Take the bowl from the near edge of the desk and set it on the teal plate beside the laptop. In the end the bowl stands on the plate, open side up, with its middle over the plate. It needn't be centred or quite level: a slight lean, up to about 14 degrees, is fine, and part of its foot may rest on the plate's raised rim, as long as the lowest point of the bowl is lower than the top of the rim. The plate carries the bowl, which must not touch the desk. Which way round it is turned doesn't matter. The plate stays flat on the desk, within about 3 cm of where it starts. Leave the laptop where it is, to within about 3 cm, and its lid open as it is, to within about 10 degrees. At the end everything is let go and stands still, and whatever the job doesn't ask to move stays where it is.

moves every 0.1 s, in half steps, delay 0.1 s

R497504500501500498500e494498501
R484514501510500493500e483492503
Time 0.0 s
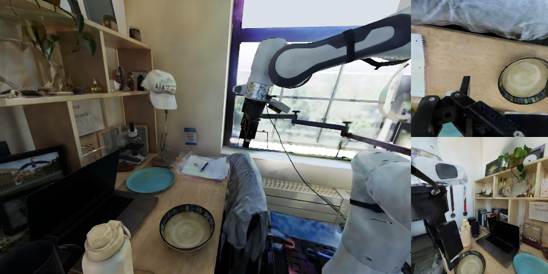C519 R534558397486599506493505400089e639479323

R468530499521500485500e464484506
R442548495534500480500e440474508
R416566483545496479500e416466513
R395584468550490479500e396464513
R380600444552482483500e382464515
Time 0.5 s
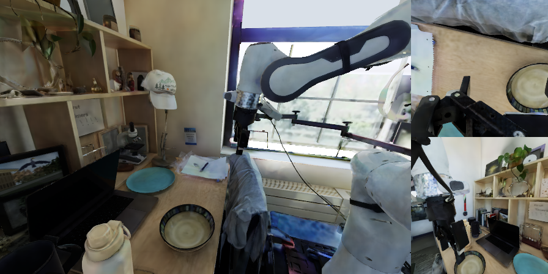C519 R525566395497597525498525403089e630476324

R372614418550474489500e372468515
R372626387542466496500e369476513
R382636356532460501500e371484510
R403640335519456504500e380490509
R428636328511456505500e391496507
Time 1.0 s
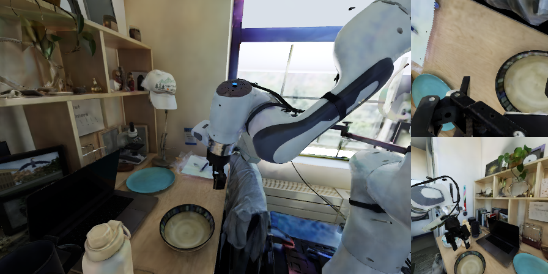C519 R504586376493588548517548414089e611471326

R453622337501462506500e408500504
R474598359496468505500e429504502
R488566402495478504500e452504502
R492534447498488503500e474502501
R494512478498496503500
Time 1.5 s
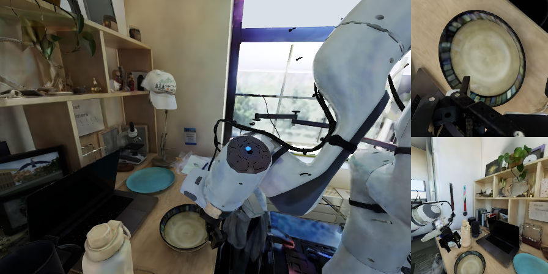C519 R498607348482587546536550421089e596471326

R493502492
R492498497
R494496498
R494496498
R496498499
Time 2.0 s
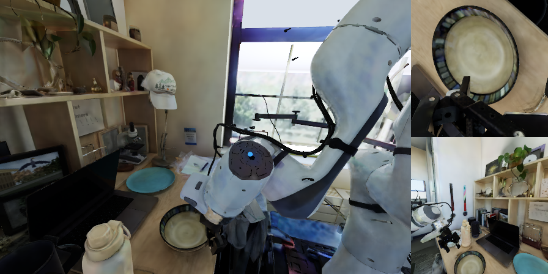C519 R497607347481587545536549421089e595471326

R497498500
hold
hold
hold
R496528505500500500471
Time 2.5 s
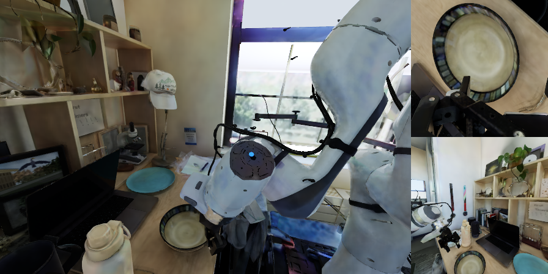C519 R497607347480587545535550421089e594471327

R491558508500500500471
R494560505500500500474
R491578506497500498485
R485580504497500498495
R482578504
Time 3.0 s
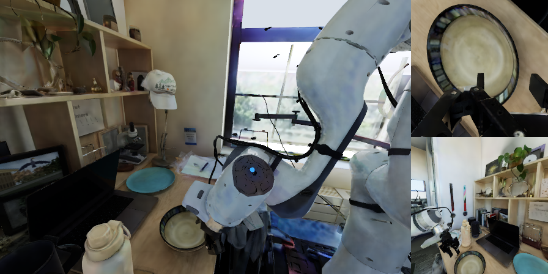C519 R497614349479586546535551422059e588472329

R482572504
R482564504
R485552504
R488544506
R490536507
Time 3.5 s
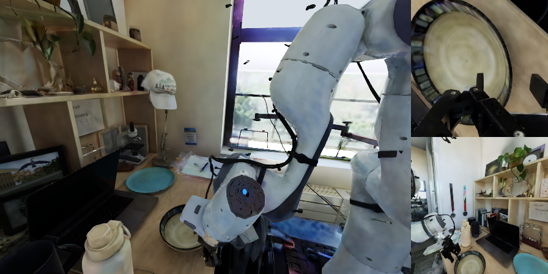C519 R496626349479587545536550421060e575476334

R491530508
R491528508
R491526508
R493526510
R493520510
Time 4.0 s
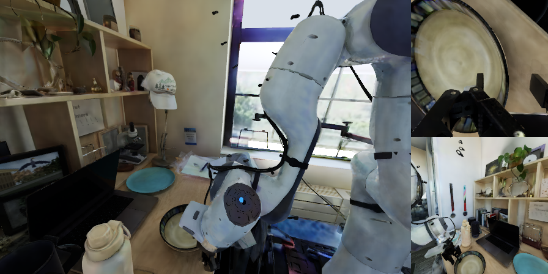C519 R495630349479587545536550421060e571478336

R494514508
R494510508
R494506508
R497504508
R497504508
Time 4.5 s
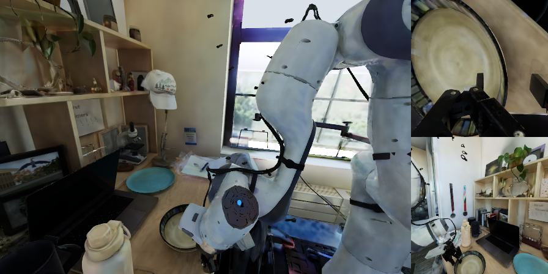C519 R495631350479587545536549421060e569479337

R498504506
R498504503
hold
hold
hold
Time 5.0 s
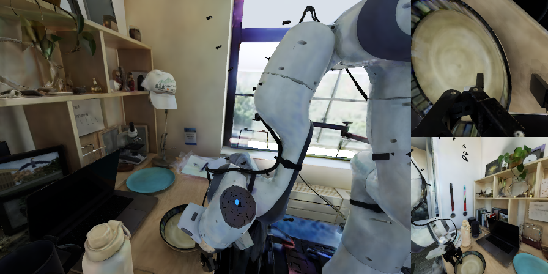C519 R494632351480587545535549420060e568479338

hold
hold
R502498504
R502498504
R502498504
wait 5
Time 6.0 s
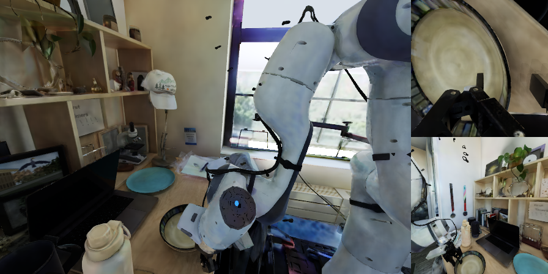C519 R494632351480587545536550421060e568480337

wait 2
R501498498500500500460
R501496498500500500460
R501496498500500500460
R501496498500500500460
R501496498500500500465
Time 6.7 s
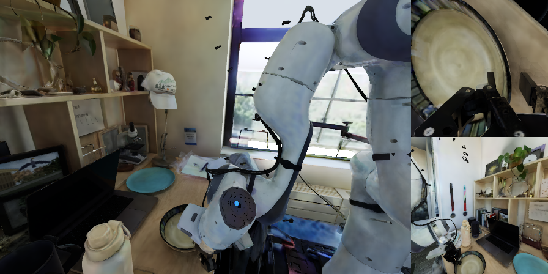C519 R494632351480587545536550421026e568480337

R501496498500500500475
R501496498500500500484
R502498497500500500492
R502484497500500500492
R502472497500500500492
R500448500
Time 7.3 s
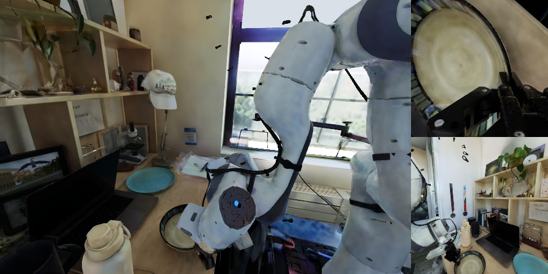C519 R494632351480587545535550421008e570479337

R498426503
R492400514
R485378524
R484394525
R489420522504496505493
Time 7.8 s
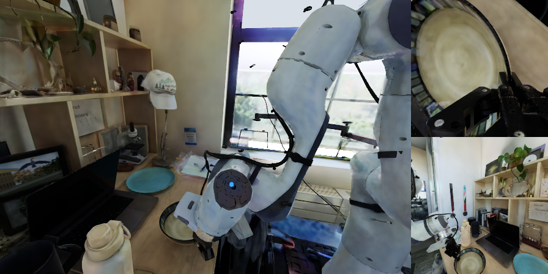C519 R493622351482588545535548420008e576476334

R495450516502496504493
R499472512
R496480512
R492480511
R490480510
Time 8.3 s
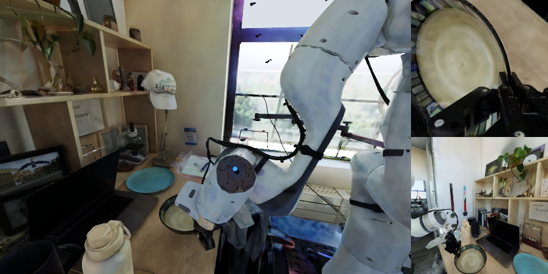C519 R494616353481587545535549420008e583473332

R489482505
R493488500
R497496498
hold
R501504498
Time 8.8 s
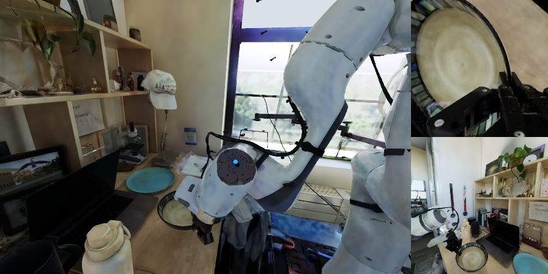C519 R492613354479587545535550421008e585473331

R501504498
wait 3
R485504521
R471504543
R453504567
R439506584
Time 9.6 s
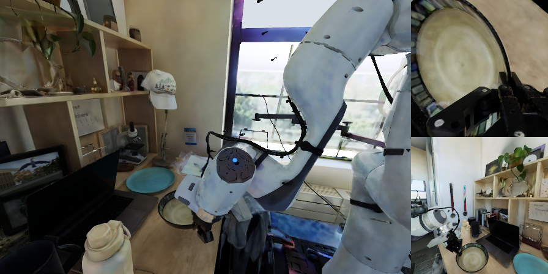C519 R492613356480587545535550421008e584473332

R431510591
R442514569
R442518566
R438518568
R432516579
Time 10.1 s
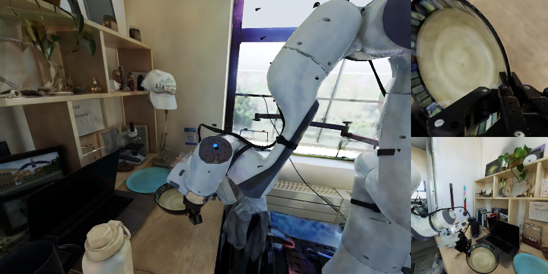C519 R484612369480587545534549420008e579475337

R443516565
R442518569
R440518572
R434518580
R444518566
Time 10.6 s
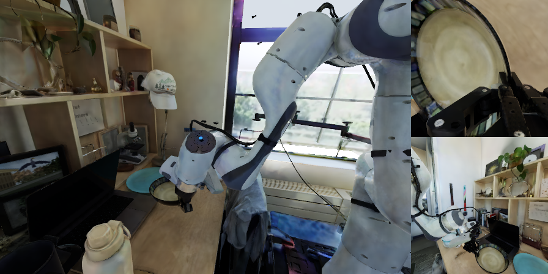C519 R476612381480587545535550420008e573478342

R443520567
R442522569
R435522579
R445522564
R445524569
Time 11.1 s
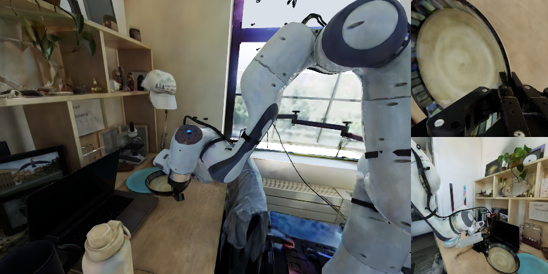C519 R467611395480587546535550421008e568482348

R442526572
R436526580
R445524564
R444526570
R441528573
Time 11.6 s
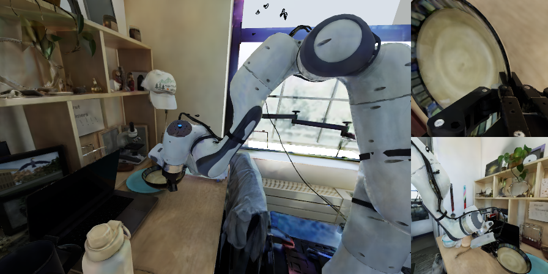C519 R460611405479587545535550421008e563486354

R435528582
R447528565
R446532570
R445536571
R438536581
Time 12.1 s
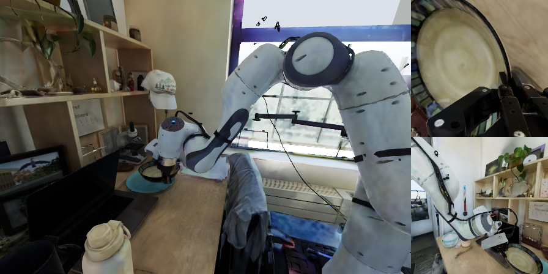C519 R451611418478587545535550421008e558493360

R450536565
R449544567
R446550567
R441554573502502494493
R451552561
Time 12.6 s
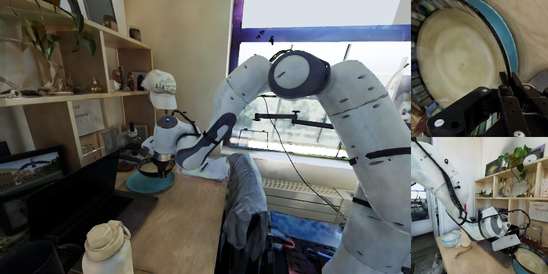C519 R443613430478586545535550421008e553501366

R458566551
R464574538
R469578532
R473576530
R478568526
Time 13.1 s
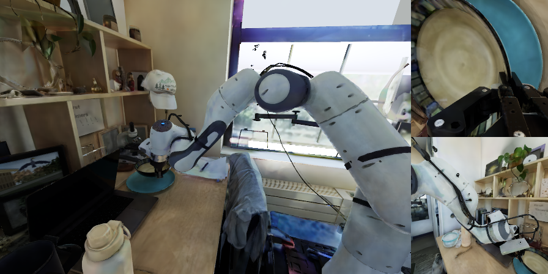C519 R438619437478586545534551421008e549509370

R484562518
R489556512
R492554507
R495554504
R496554502
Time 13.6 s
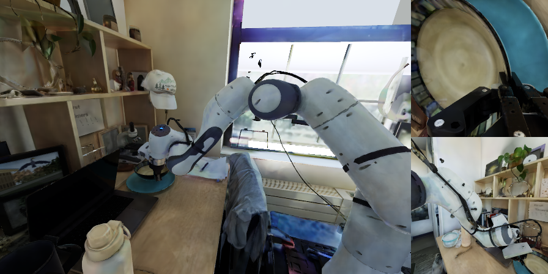C519 R436624439478586545534550421008e547514372

R496554502
R496548502
R496542502
R496538502
R496534502
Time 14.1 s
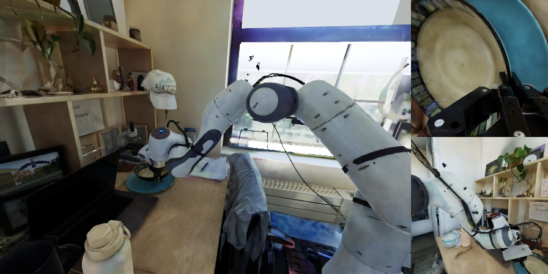C519 R436627439478587544534549420008e546516372

R498530503
R498522503
R500512503
R503510502
R506510502
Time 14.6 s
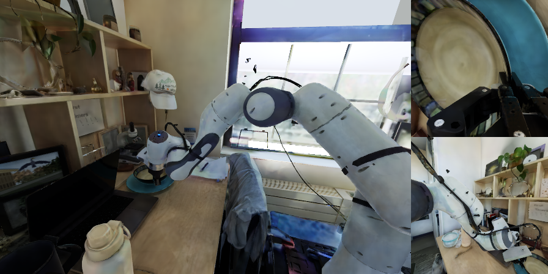C519 R435630440479586546536550421008e544519372

R507508500
R507508500
R507508500497502500540
R507508500497502500540
R507506498498500499540
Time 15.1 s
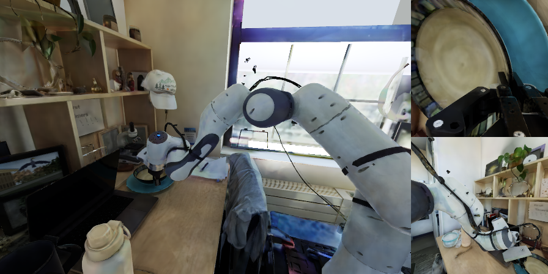C519 R435630440480586546535551421020e544519372

R504504495497500500540
R505490486497500500540
R507476478497500500540
R516442462497498500540
R522408447498498499531
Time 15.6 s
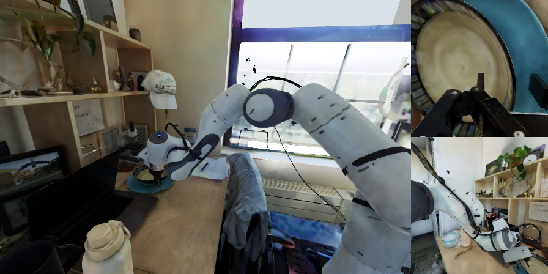C519 R435629440479586546535551421067e545517371

R532372436497500498521
R542350432497500498512
R544384443
R546430454496500495500
R542474466495498494500
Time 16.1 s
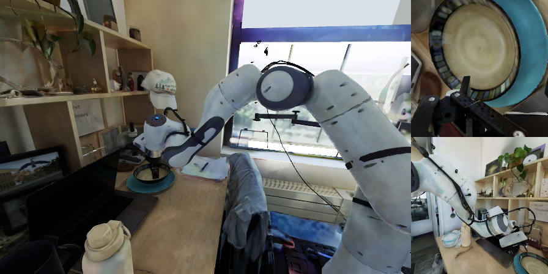C519 R435609435478585548534553422089e549506368

R535502473492498494500
R527508477494498495500
R521502478492498497500
R516496482495496496500
R509490487
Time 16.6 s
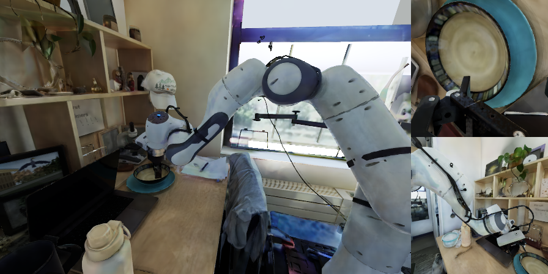C519 R439609432480587546534550421089e552502366

R506490495
R504494498
hold
hold
R496504502
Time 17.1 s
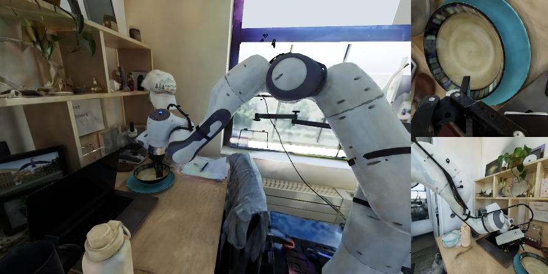C519 R440607430480587545536550421089e553501366

R495504504
R495502504
R495502504
R495502504
R495502504
R495502504
R495502504
R495502504
R493502502
R494502501
R496502502
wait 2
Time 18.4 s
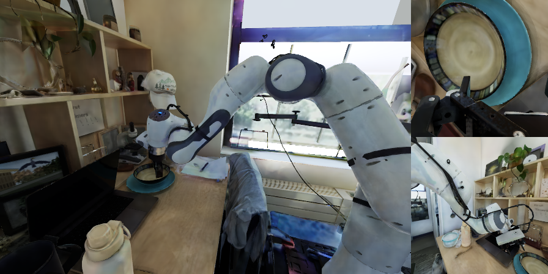C519 R440608431480587545536550421089e553501366

hold
hold
hold
hold
hold
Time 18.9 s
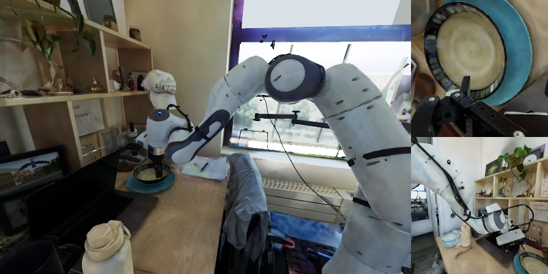C519 R440608431480587545536550421089e553501366

hold
hold
hold
hold
hold
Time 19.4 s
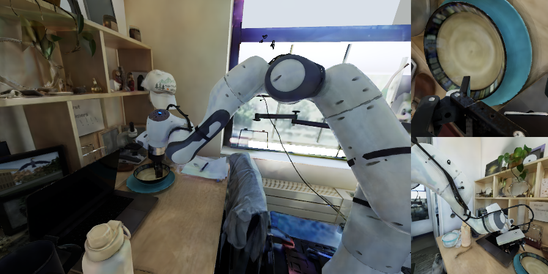C519 R440608431480587545536550421089e553501366

hold
hold
hold
hold
hold
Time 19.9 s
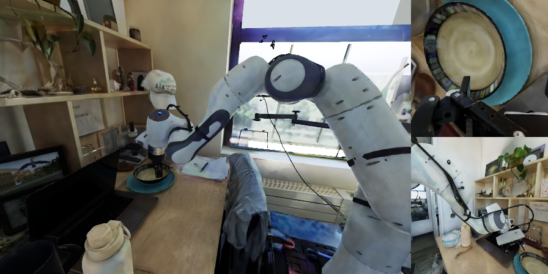C519 R440608431480587545536550421089e553501366

done
